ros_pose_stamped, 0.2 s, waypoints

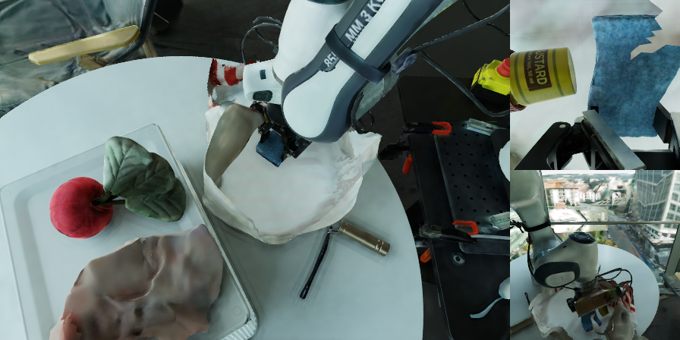R 510 -21 15, 14 10 -99, -80 60 -5, 55. Camera 518 345 621, 4 -46 -89, -100 -9 0
pose: {position: {x: 0.5099, y: -0.0214, z: 0.0150}, orientation: {x: -0.446, y: 0.891, z: 0.016, w: 0.084}}
gripper: {position: 0.0549}

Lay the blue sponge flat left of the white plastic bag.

pose: {position: {x: 0.5066, y: -0.0226, z: 0.0150}, orientation: {x: -0.446, y: 0.891, z: 0.015, w: 0.085}}
gripper: {position: 0.0144}
